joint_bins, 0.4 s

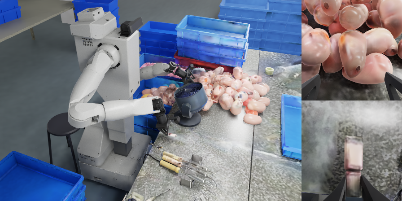R joints -45 -78 61 125 -129 -43 -59, 469 -309 78, 31 3 -95, 11 -99 0, 21. L joints -10 21 -4 -134 51 54 -54, 499 285 121, 82 23 -53, 25 -97 -4, 89. Camera 805 -1510 1166, -28 78 -56, 94 34 0

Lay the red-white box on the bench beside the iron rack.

121 141 150 123 139 139 130 30 128 128 128 128 128 128 128 254
